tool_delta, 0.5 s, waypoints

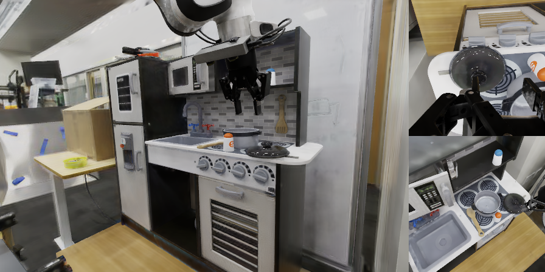R 116 16 539, 18 96 22, -72 -2 70, 56. Camera 146, 0 15 99, 100 3 0

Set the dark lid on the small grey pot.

R462479535504493505501
